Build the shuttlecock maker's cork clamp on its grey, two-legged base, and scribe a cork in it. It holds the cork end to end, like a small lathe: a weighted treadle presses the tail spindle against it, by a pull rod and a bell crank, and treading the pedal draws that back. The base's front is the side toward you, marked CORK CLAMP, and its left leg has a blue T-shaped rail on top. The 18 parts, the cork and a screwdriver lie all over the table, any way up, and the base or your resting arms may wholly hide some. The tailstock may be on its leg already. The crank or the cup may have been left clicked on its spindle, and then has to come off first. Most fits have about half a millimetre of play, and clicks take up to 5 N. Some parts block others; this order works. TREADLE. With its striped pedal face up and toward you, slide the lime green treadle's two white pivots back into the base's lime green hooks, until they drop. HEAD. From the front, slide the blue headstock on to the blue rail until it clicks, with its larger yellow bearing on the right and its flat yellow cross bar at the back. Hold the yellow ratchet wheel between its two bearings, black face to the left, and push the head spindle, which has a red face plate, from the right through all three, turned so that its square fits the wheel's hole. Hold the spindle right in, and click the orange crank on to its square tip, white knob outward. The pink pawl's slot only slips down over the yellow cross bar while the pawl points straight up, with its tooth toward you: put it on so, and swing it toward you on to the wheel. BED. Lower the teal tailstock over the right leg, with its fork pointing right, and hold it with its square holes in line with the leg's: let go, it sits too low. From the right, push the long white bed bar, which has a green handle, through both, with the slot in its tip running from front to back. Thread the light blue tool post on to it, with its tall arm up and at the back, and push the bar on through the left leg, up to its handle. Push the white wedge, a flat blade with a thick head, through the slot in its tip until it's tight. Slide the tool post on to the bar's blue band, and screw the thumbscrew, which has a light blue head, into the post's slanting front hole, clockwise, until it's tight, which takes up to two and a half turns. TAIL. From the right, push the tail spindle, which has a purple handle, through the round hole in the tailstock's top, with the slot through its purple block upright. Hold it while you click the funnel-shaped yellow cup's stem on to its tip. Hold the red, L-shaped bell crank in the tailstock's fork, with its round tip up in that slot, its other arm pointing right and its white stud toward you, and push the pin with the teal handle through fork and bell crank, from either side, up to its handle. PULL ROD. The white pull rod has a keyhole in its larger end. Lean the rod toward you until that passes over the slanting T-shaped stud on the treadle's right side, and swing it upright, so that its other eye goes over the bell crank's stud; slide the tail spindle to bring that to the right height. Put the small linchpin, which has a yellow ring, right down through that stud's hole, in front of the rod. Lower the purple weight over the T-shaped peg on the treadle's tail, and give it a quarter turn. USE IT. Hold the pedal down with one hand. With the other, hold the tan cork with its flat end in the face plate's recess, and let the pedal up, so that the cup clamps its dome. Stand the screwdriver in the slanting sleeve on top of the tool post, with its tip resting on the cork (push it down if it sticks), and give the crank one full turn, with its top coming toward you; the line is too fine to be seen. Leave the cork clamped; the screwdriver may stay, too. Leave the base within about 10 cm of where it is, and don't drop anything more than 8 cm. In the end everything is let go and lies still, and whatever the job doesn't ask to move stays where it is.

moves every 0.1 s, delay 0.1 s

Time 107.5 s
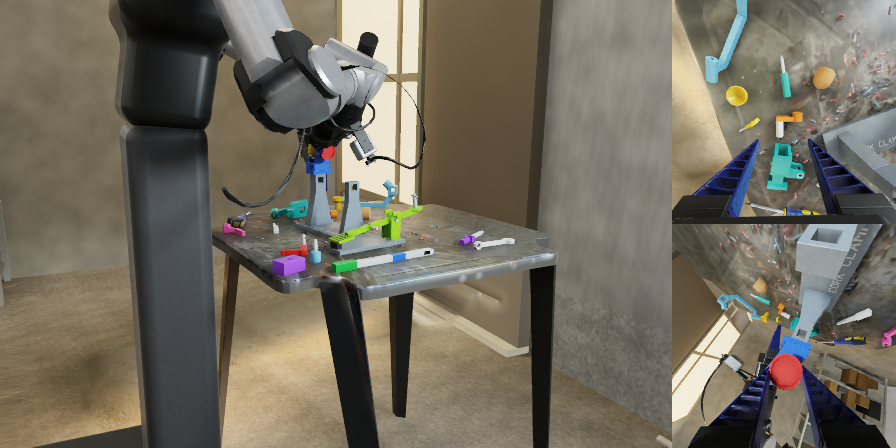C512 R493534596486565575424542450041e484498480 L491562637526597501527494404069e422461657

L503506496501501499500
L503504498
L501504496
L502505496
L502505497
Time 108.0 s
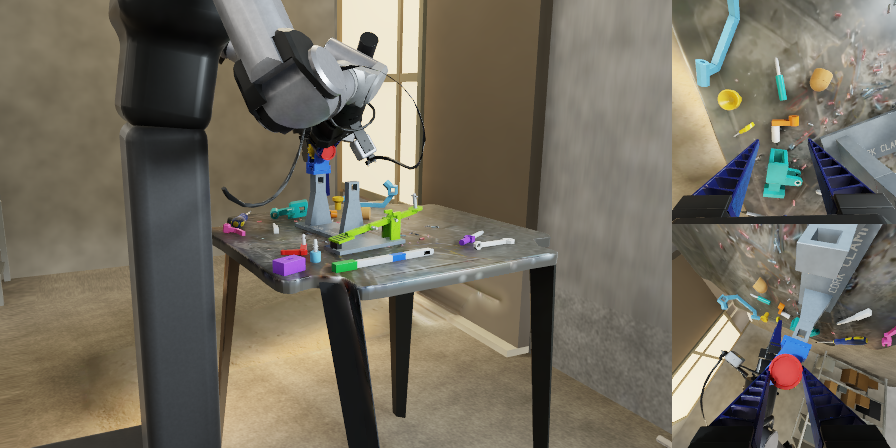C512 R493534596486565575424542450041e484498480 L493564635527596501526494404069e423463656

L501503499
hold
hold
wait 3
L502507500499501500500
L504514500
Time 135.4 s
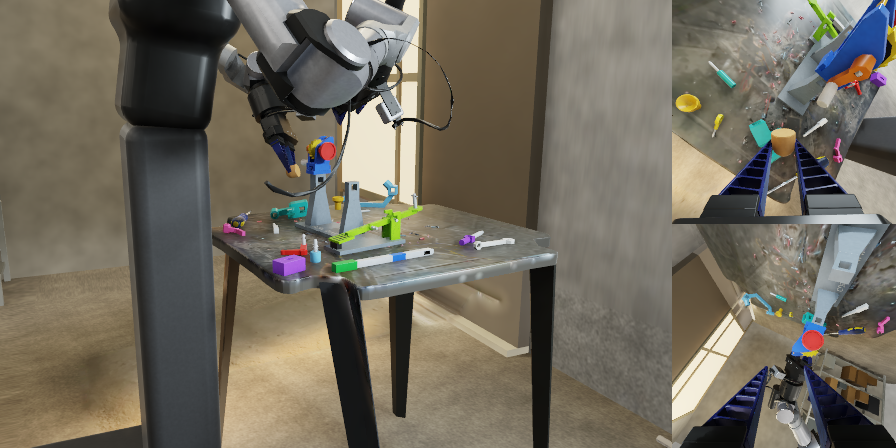C512 R505515588486564575424542450049e494491475 L473550629538581455465468412031e394455658

L479500485
L480501484499502500490
L478500479500503498490
L471502474499504499490e483494494
L480501482e487499495
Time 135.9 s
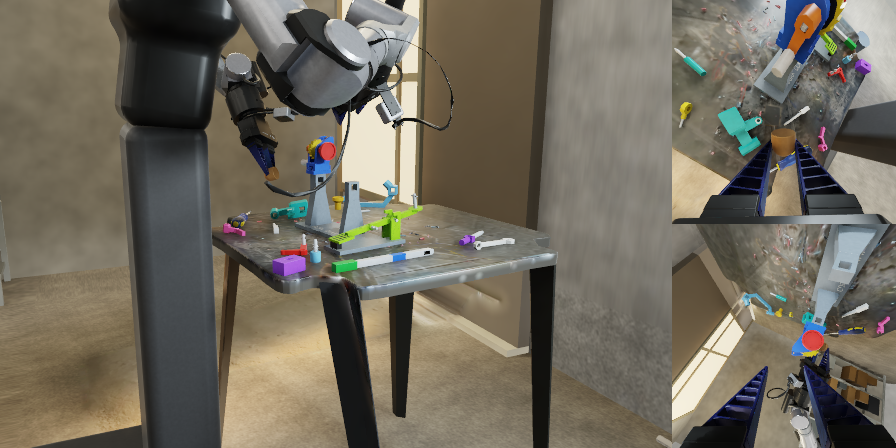C512 R505515588486564575424542450049e494491475 L459550618538579452459467415031e386449657

L485502480500502500490
L484504474501503499490
L478505466500505500490
L485503479500503501490
L495505477502503502490
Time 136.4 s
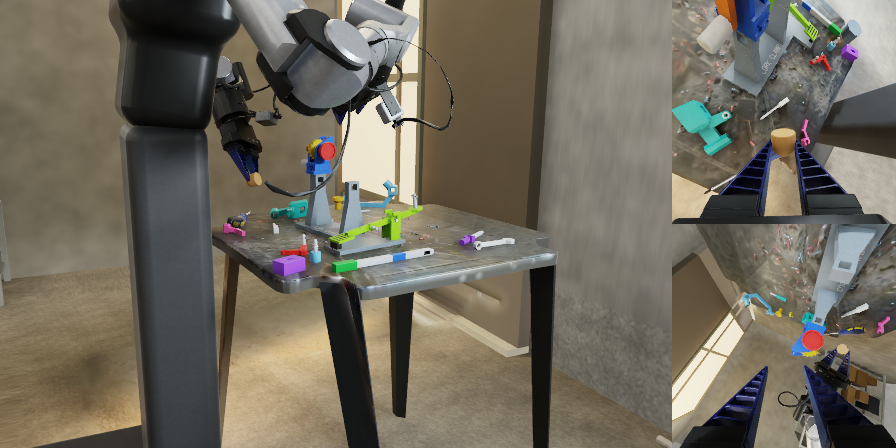C512 R505515588486564575424542450049e494491475 L450552607536579450454468417031e382450655

L500510471504503503490
L503510462503504502490
L509511467504504504490
L516512469505503505490
L521512471506503504490
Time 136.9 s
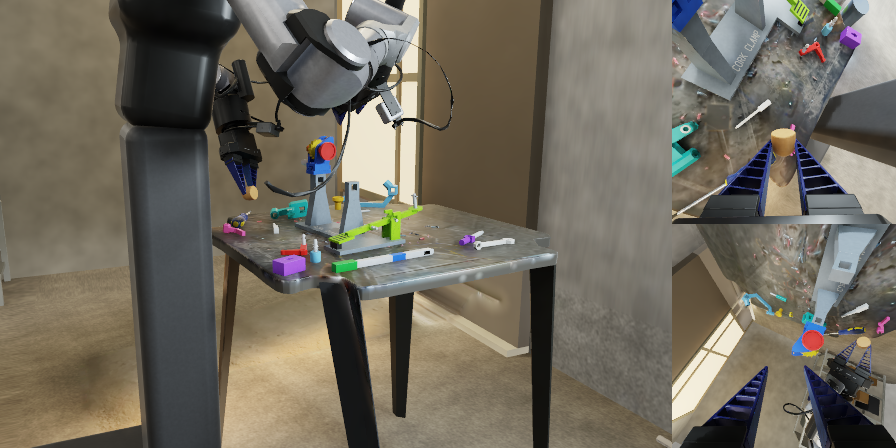C512 R505515588486564575424542450049e494491475 L451558593528585455452472417031e384464651

L512507480503502502490
L512507481503502503490
L515514478505502505490
L520513473505502504490
L512509484504501503490
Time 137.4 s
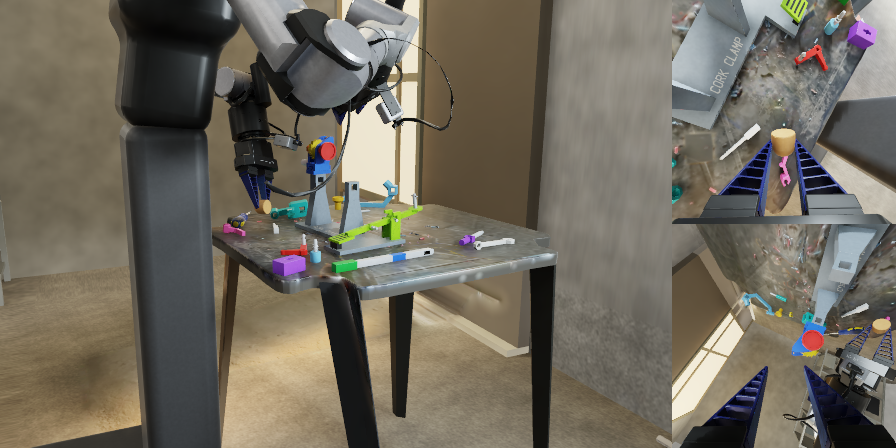C512 R505515588486564575424542450049e494491475 L460564581520590462451475416031e395483643

L510507487503501502490
L509509489503501503490
L509508487502501502490
L508507491503500502490
L505505492
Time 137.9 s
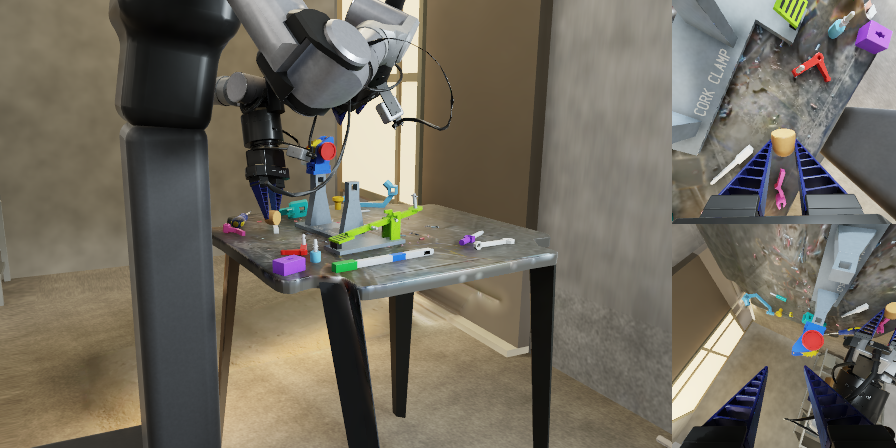C512 R505515588486564575424542450049e494491475 L465568574515593467451478416031e405492636

L505504494501501501490
L503504496
L503503496501500501490
L502503497
L503503497502500501490
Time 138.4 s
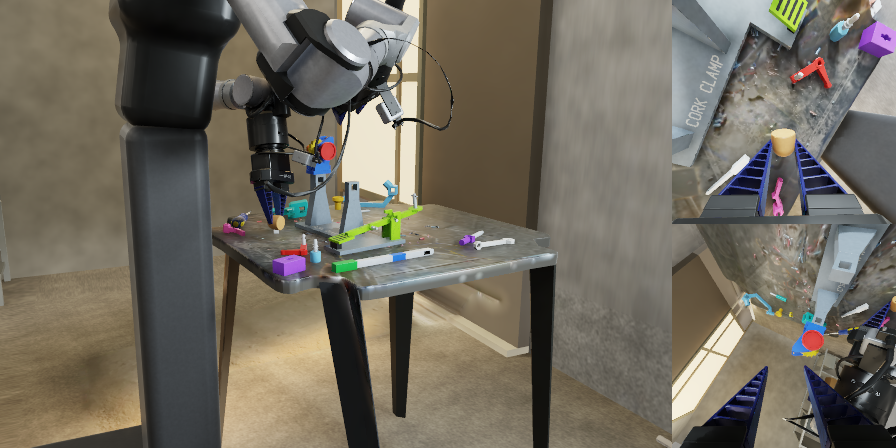C512 R505515588486564575424542450049e494491475 L467570571513594468451478415031e409495632

L503503497
L502502496
hold
hold
hold
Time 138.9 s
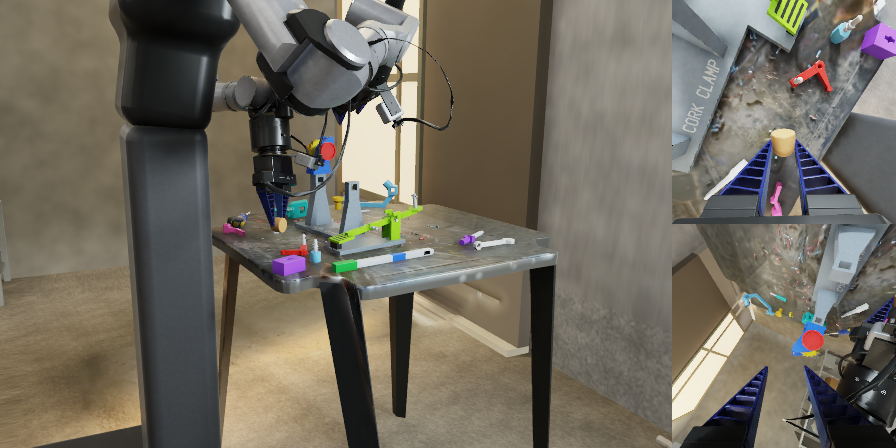C512 R505515588486564575424542450049e494491475 L468571570512595470452479415031e411496631

hold
L500504500501501501490
L500507501
L500507500
L500506500501500501490
L499505500
L500505500
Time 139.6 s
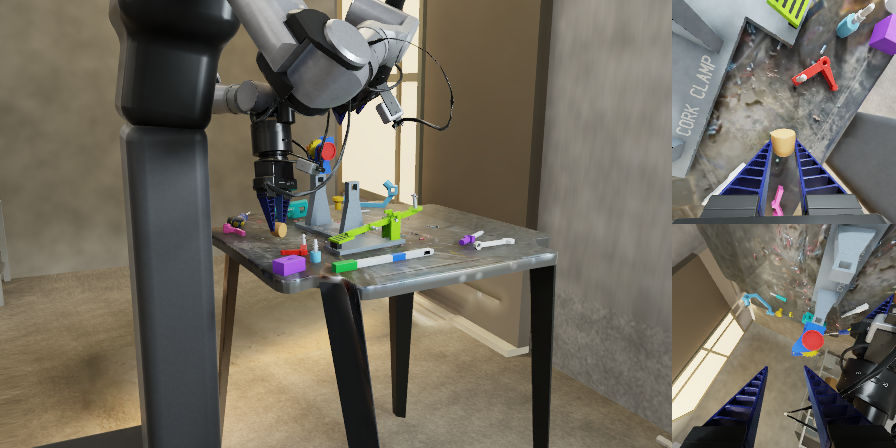C512 R505515588486564575424542450049e494491475 L468573570511595471451480415031e413497630

L500506500500501501490
L500506500
L500503500
hold
L499500499500500500514
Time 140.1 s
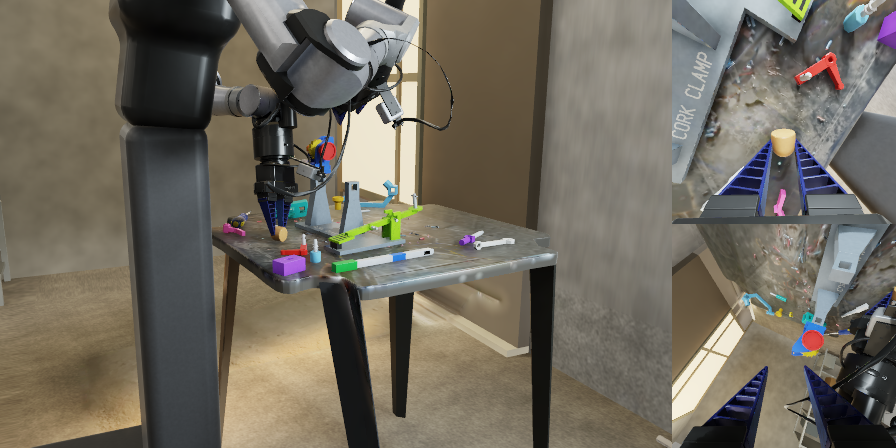C512 R505515588486564575424542450049e494491475 L468576571510595472451480415031e413497629

L500500499500500500513
L500500499500500500511
hold
hold
hold
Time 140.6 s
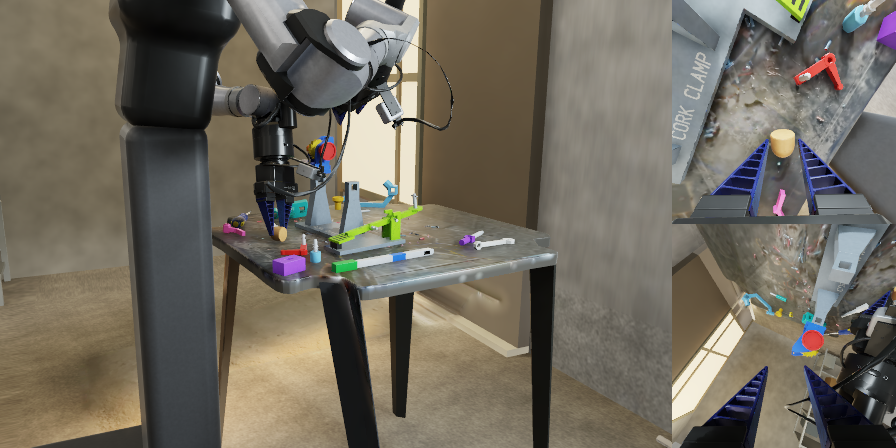C512 R505515588486564575424542450049e494491475 L468576570510595472451480415042e413497629

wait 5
L499490503
L498480506
R494509490494500501490 L496472507500500499494
R488517479488499502490 L493469507499501497494
R485520474487498502488 L487475506499501493470
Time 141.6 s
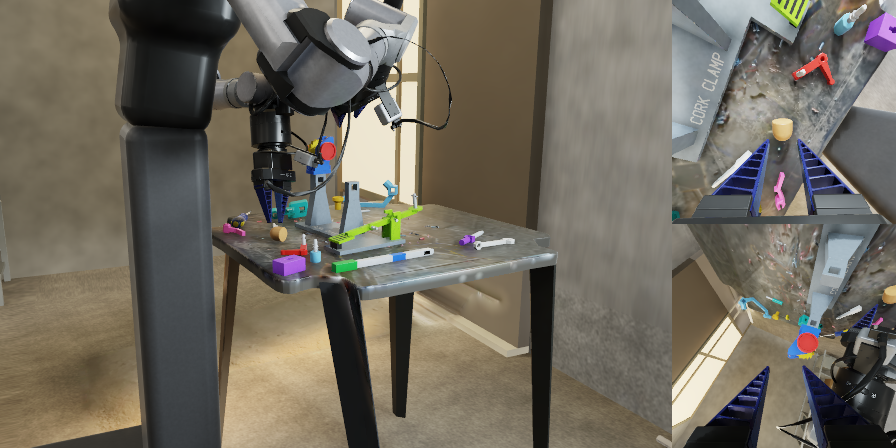C512 R504517585485569571423537448043e494490475 L466567573510595472450480415039e411495632

R485520475489498502493 L482482507501500491473
R485520475491498502500 L480485504501500491485
R485520474491498501500 L491495508502498491487
R485520474491499501500 L500506514504496491489
R485520475491499502500 L503510516506495492500
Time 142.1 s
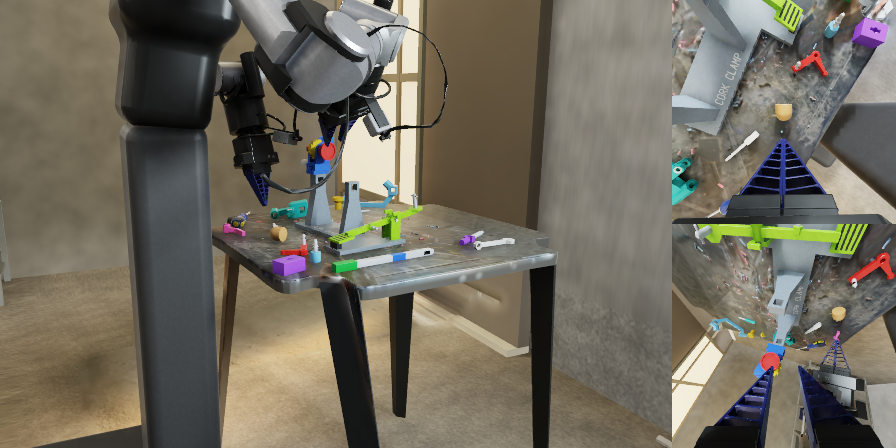C512 R496528572480580557424524440034e494489470 L461561578527593476450492414001e397490637

R485521474491499502500 L505512517507496493500
R485521473490499501500 L509514518507496493500
R484520473490499501500 L510515519507496493500
R484519474491498502500 L511514518508497494500
R484521473491498502500 L512514519509498494500
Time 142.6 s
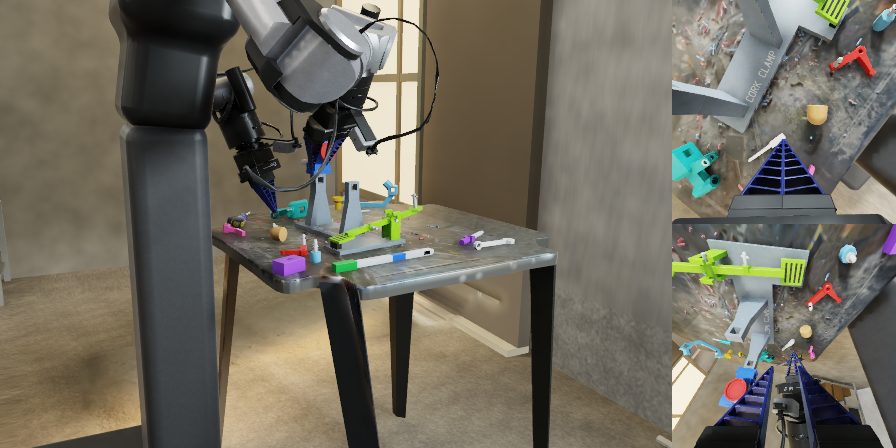C512 R489538559477588542425511435034e491489465 L467567588542590491456511411000e391490635

R486520475491499501500e491504495 L512513517508499493500
R491512485494500501500e493504498 L505509510505499497500
R491509489494500501500 L504507508505500498500
R492510486492499501500 L508506510506501496500
R492509487493498501500 L507507510505500496500
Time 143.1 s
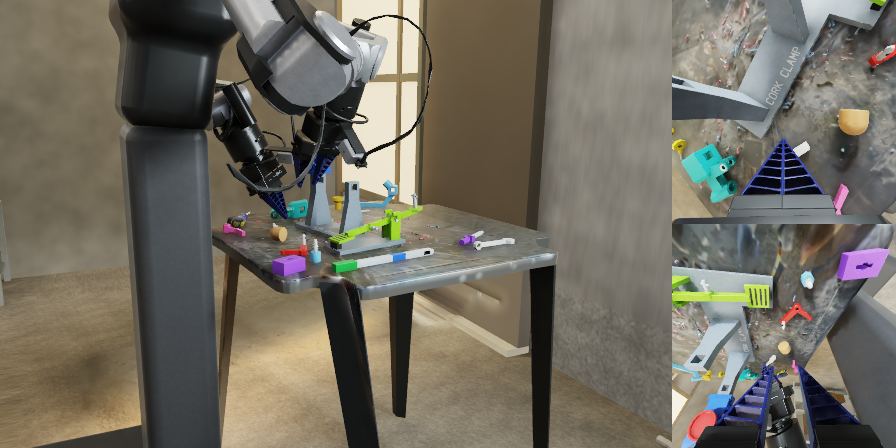C512 R483546549475592529425500434034e488489463 L472571595550587502459526412000e389492631

R495508490494499500500 L505506508504500497500
R495507492495500500500 L504505506503500498500
R496505494497500501500 L503504504502500499500
R499502497 L502505502
L502505502
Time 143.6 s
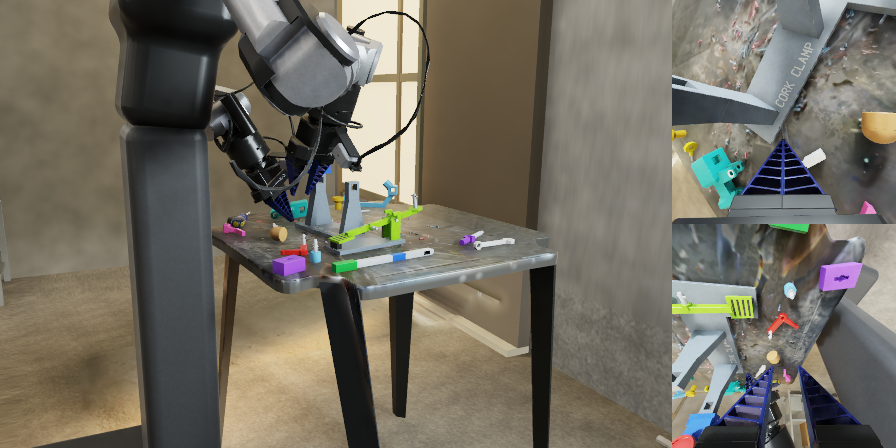C512 R481549545473594521426494433034e489490464 L475574598554584507461533414000e389494629

Re506495498 L503505502
Re506494498 L504505502
L504504502
L503504503
L502503502
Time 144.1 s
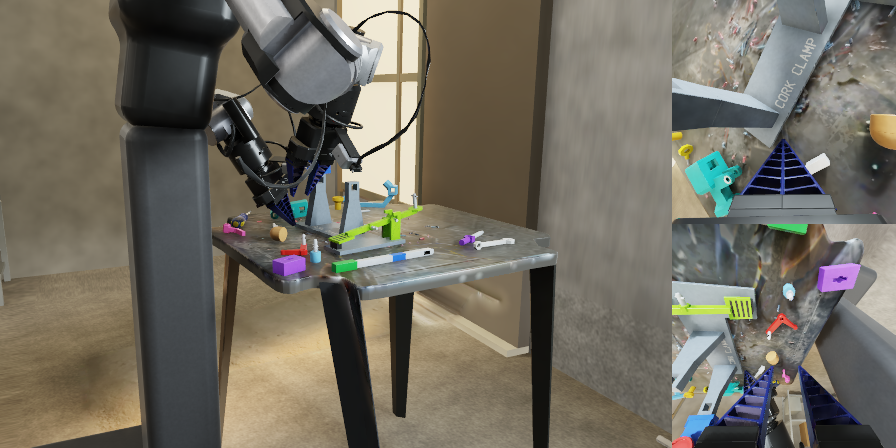C512 R480549544473594521426494433034e490489464 L476576599554584507460533414000e390494629

L501501501
hold
hold
hold
L506499504500502500500
L511499508500504500500
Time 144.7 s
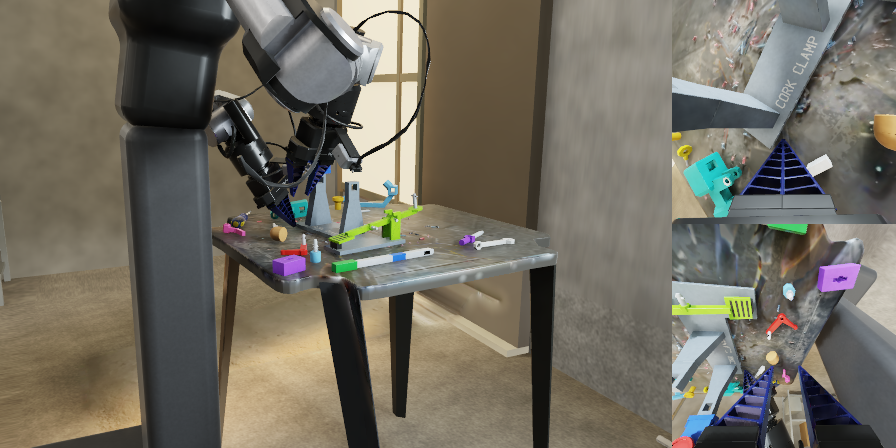C512 R480549544473594521426494433034e490488464 L476577599554584507460533414000e390494629

L513499513501506500500
L515499515501507499500
L518497518502508498500
L519496517502508498500
L519497516502507498500
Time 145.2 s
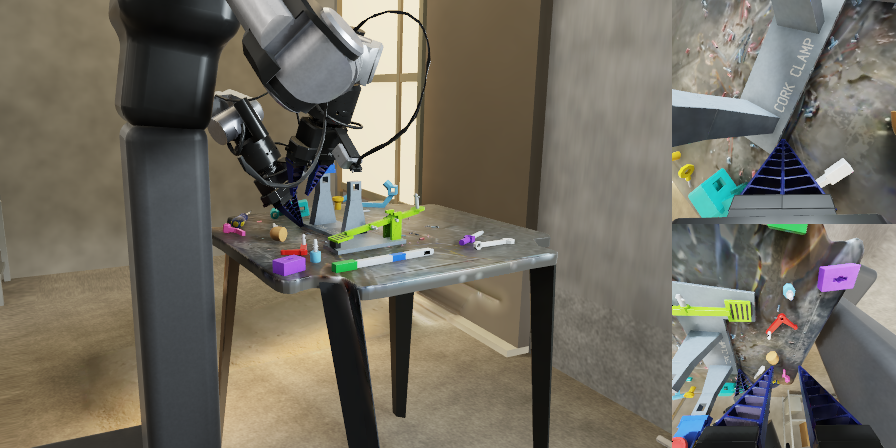C512 R480549544473594521426494433034e490488463 L481578602553585499449531420000e396491636

L519497515502508498500
L514497511502505499500
L513497511502503499500
L513497509501505499500
L514497511501505498500
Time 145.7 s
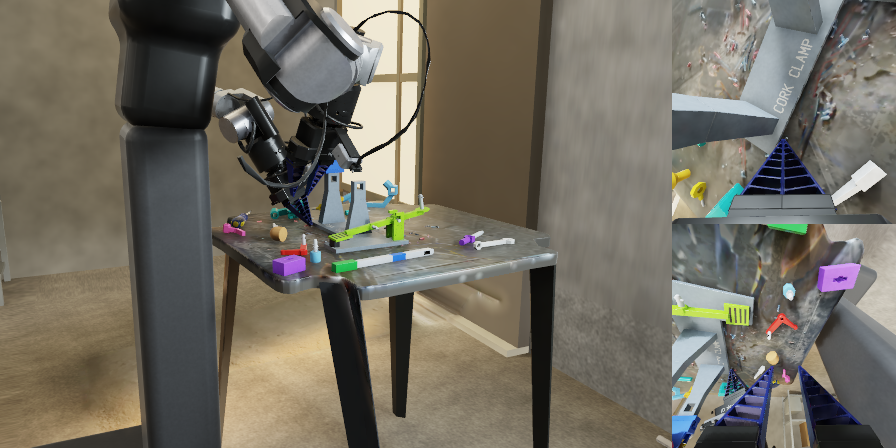C512 R480549544473594521426494433034e490488463 L486578605552585494441531425000e401488641

L511497510502502498500
L509497508502502499500
L510497507501503499500
L511497508501503498500
L511497508501503498500
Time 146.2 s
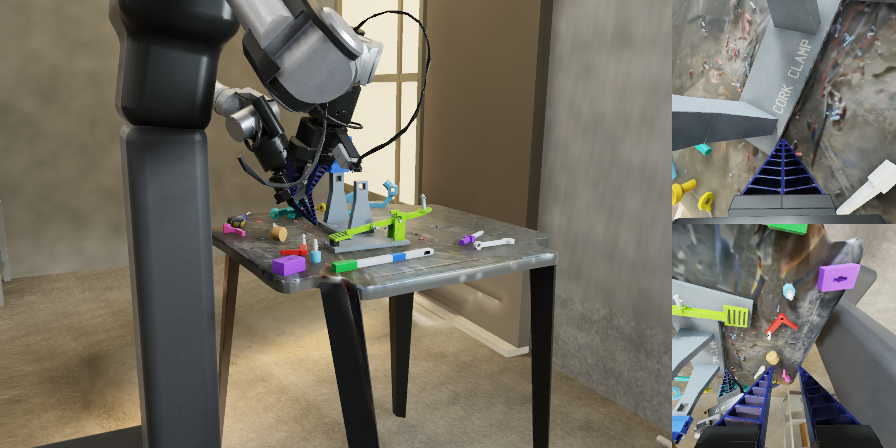C512 R480549544473594521426494433034e490488463 L488578607552585491437531429000e404485643

L511497508501503499500
L510497508
L508497507
L506497505
L506497505
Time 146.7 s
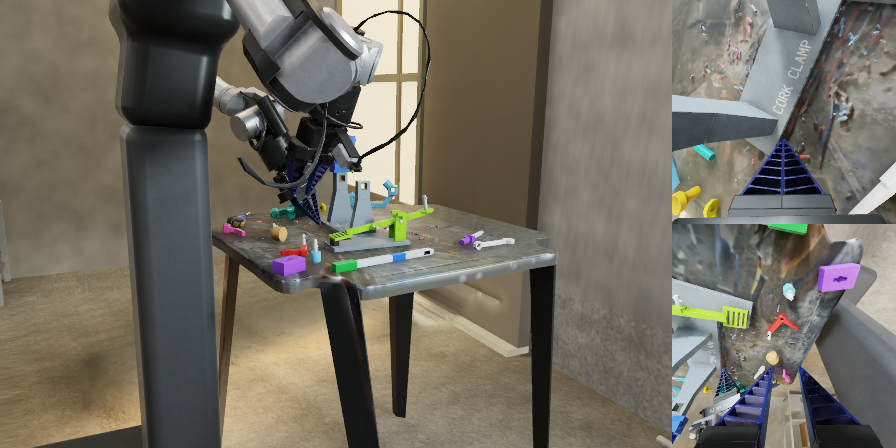C512 R480549544473594521426494433034e490489464 L490578608552585489435531431000e405484645

L506497505
L505497505
L505497505
L506497505
L506497505
L505497505
L505497505
L506497505
L506497505
L505497505
R490502511500500499494 L497488507502500497500
R481504523500500499494 L488478508502499495500
R483501518 L489484504501499497500
R485503516 L486491508500498495500
R481506522 L486488520502496491500
R474505527 L478490524502495491500
